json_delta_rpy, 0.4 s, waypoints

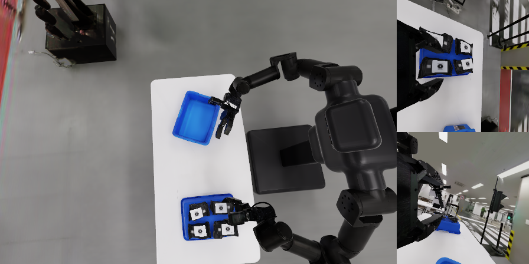R 423 -96 253, 38 92 14, 34 0 -94, 91. L 442 273 180, 57 1 -82, 2 -100 0, 80. Camera 559 103 1282, -2 -23 -97, -100 8 0

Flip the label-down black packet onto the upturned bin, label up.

{"right": {"position": {"x": -0.5, "y": -0.1, "z": 0.7}, "rotation": {"roll": -0.1, "pitch": 0.1, "yaw": 0.5}}, "left": {"position": {"x": -6.1, "y": -1.5, "z": 14.0}, "rotation": {"roll": -0.1, "pitch": -0.1, "yaw": -0.5}}}
